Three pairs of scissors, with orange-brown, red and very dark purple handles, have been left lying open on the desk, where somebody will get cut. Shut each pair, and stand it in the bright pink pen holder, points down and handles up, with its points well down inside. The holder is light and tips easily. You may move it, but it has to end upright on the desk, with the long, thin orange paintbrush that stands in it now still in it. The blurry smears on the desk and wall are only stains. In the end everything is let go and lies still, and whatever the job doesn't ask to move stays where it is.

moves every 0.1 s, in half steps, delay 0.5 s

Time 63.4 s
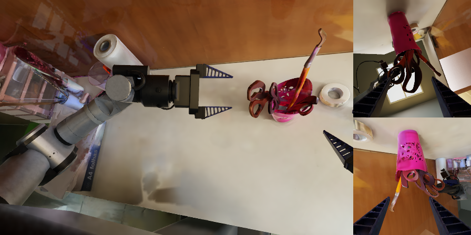C562 R544630283447538576416490446076e543589180 L491627309593536497516466593079e371595274

hold
hold
hold
hold
hold
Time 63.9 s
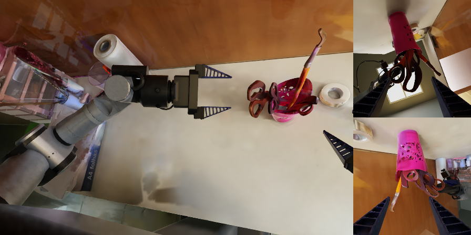C562 R544630283447538576416490446076e543589180 L490627309593536497516467593079e371594274

hold
hold
hold
hold
hold
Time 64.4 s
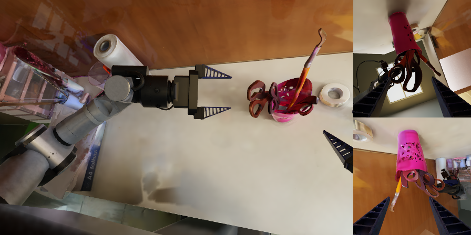C562 R544630283447538576416490446076e543589180 L490627309593536497516467593079e371595274

done
